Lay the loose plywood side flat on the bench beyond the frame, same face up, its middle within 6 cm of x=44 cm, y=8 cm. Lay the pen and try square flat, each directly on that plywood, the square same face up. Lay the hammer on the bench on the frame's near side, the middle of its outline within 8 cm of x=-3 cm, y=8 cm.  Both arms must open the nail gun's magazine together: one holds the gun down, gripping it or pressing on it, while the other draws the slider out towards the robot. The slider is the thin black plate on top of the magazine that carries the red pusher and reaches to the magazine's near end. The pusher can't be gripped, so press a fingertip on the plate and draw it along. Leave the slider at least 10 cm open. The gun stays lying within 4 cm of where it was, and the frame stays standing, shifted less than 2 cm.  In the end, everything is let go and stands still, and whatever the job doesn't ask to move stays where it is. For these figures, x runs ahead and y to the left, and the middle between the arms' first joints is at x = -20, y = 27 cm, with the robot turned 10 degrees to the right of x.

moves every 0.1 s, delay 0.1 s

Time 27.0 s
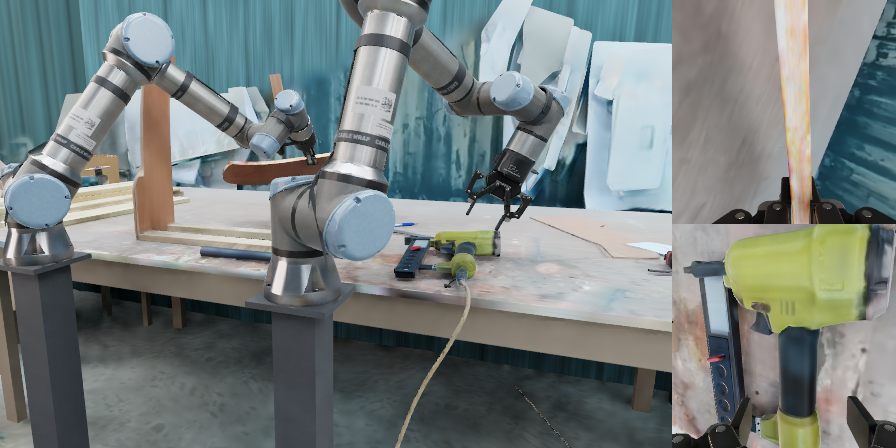C511 R584556529456590503586544475071 L482528659519557580482422560013

L498502501
hold
hold
hold
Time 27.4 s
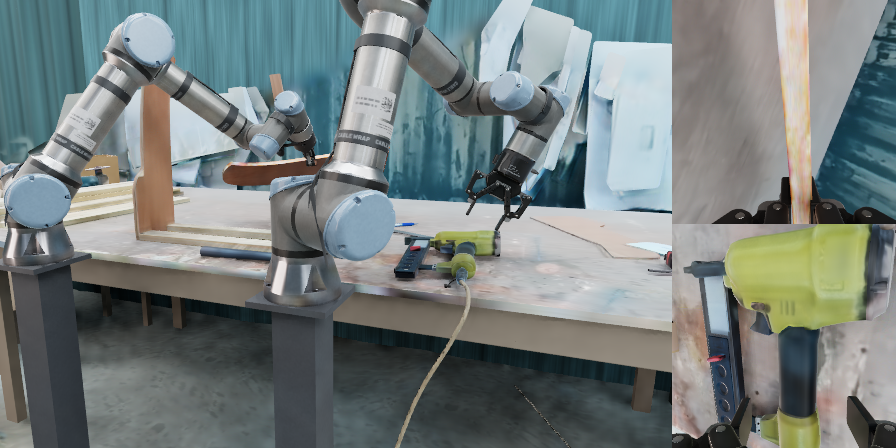C511 R584556529456590503586544475071 L482529659519557580482422560013

hold
L500504500
L500508500
L500522500
L501535500
L501550500
L501561499
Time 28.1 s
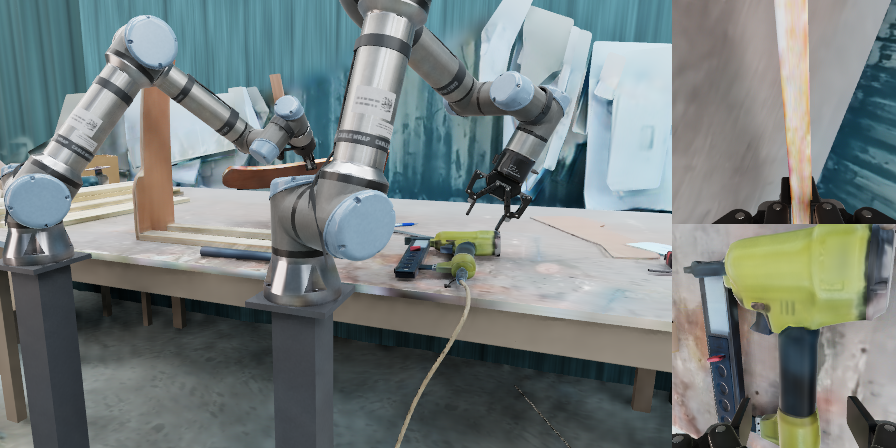C511 R584556529456590503586544475071 L482533660518557580482422560013

L500566499
L500567499
L500561498
L501553498
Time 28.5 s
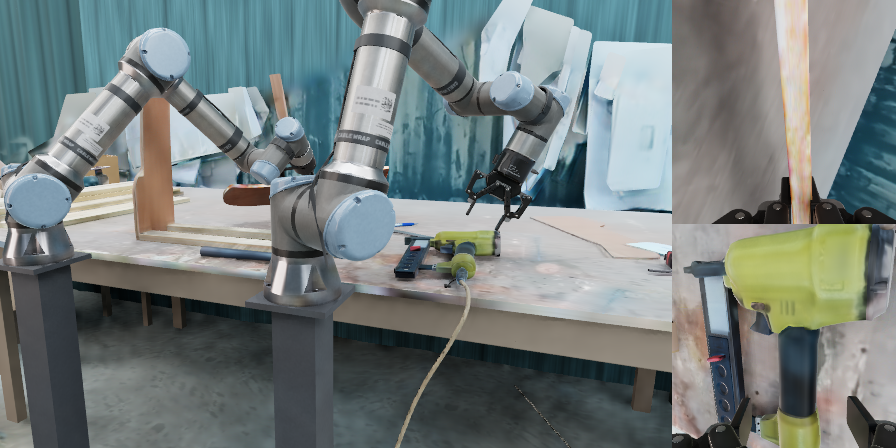C511 R584556529456590503586544475071 L482549660518557580482422560013

L501544496
L502537494
L504531491500500500514
L505528489500500500510
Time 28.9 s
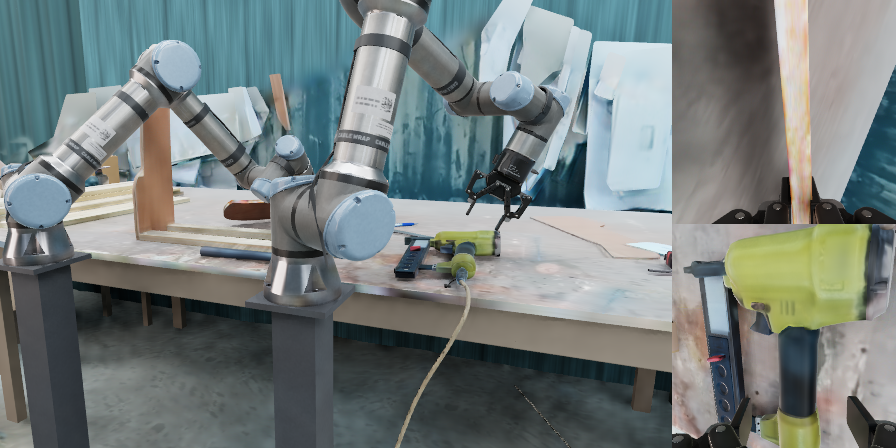C511 R584556529456590503586544475071 L482561659518557580482422560013

L505526488500500500519
L505528487500501500519
L505526487500501500521
L504522488500500500514
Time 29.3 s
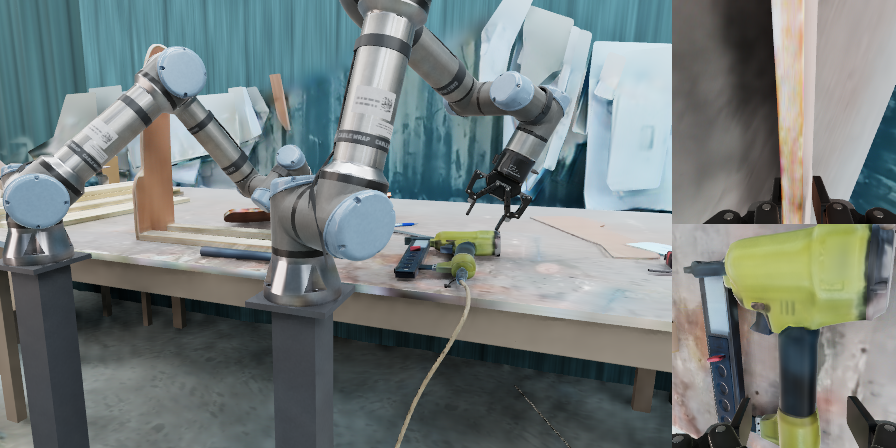C511 R584556529456590503586544475071 L483566657518557580482422560027

L503520487500500500511
L502517486500500500508
L500512482
L498509479
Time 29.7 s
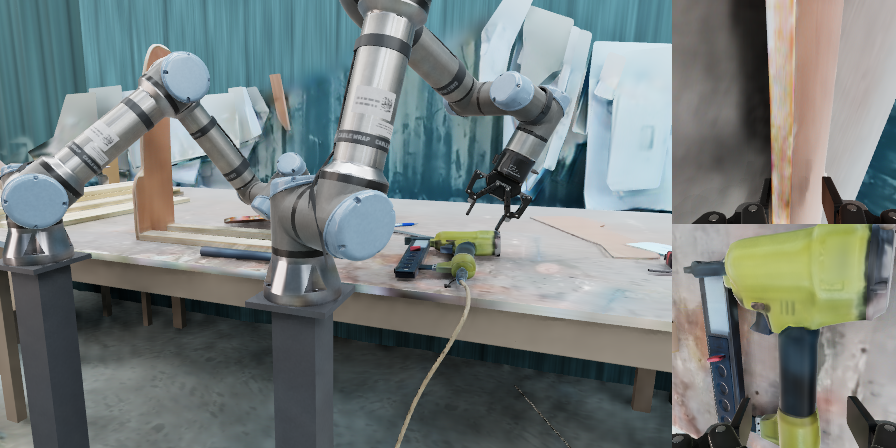C511 R584556529456590503586544475071 L483571654518557580482421559039

L497505476
L496503474
L496499472
L495495471
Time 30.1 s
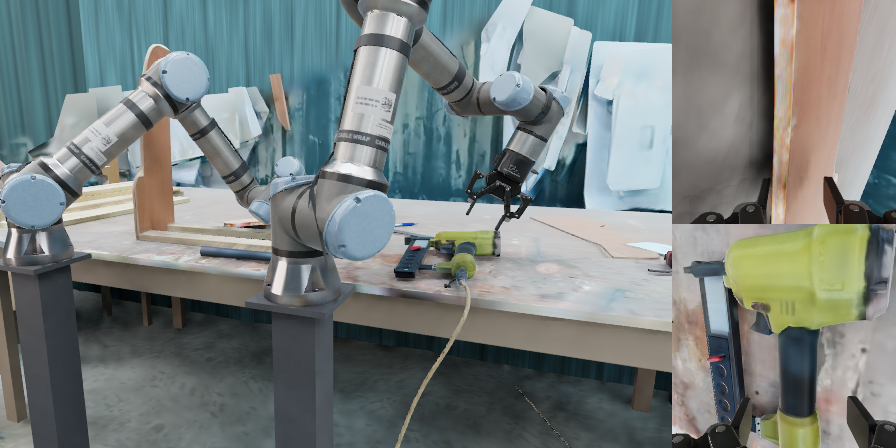C511 R584556529456590503586544475071 L482573649518557580483421559041

L495487469
L496480467499500499500
L499466465495501500500
L503454463491502500500
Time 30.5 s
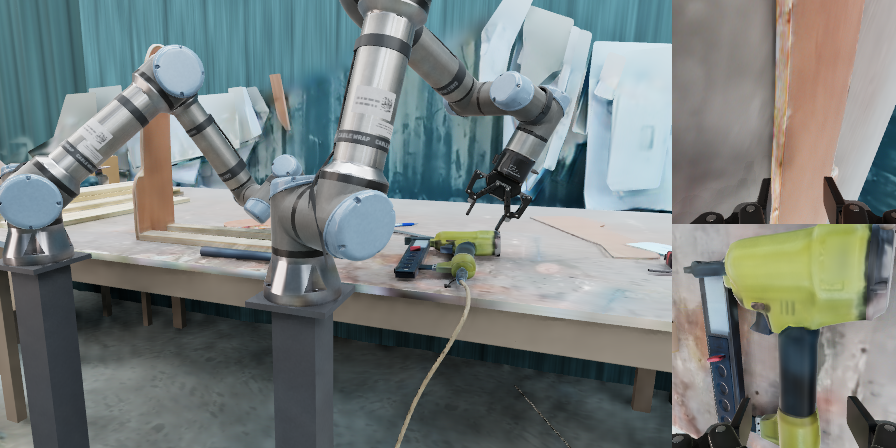C511 R584556529456590503586544475071 L481570641518557580482422560041

L508443463486504500500
L513436463481505500500
L514440467480506500500
L514445472481505501500
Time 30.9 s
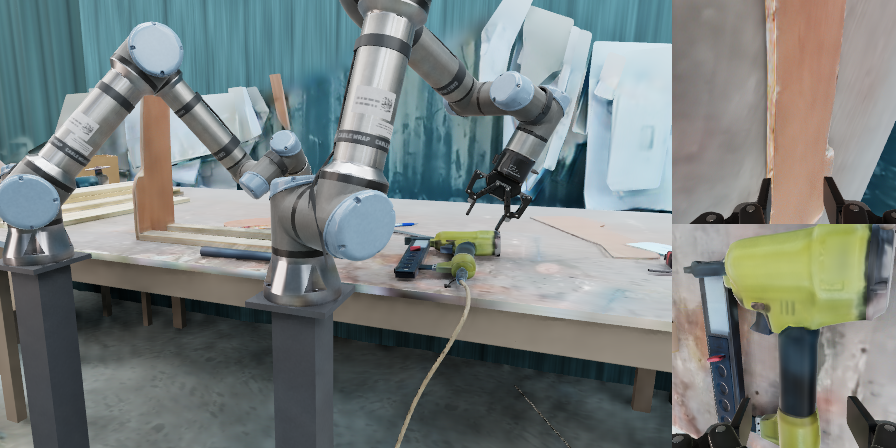C511 R584556529456590503586544475071 L483556633521566572485430569041

L511458479486504500500
L507471486490503500500
L504482491494501500500
L503489495497501500500
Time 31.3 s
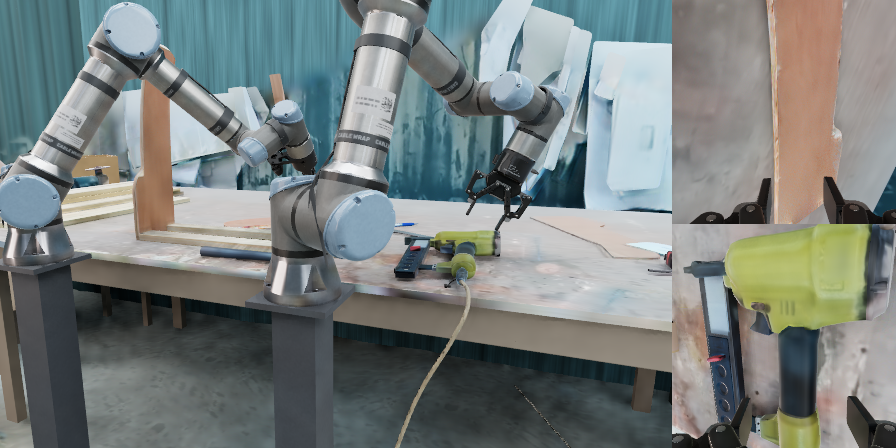C511 R584556529456590503586544475071 L485548628522574564487437577041

L502494497
L501496499
L501497499
L501498499
